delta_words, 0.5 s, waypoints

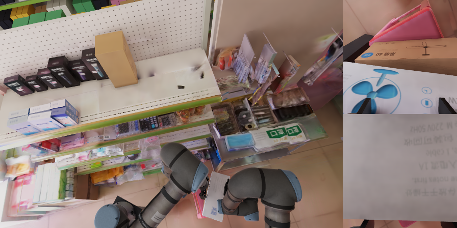R 252 1485 79, -32 94 -8, 30 18 94, 88. L 120 1486 120, 28 92 -27, 29 19 94, 88. Camera 868, -8 89 44, 100 9 0

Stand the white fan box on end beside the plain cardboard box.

R left 8 up 38 away 12 tipaway 4 ccw 1 tipright 1 L left 1 up 39 away 5 tipaway 3 ccw 1 tipright 2
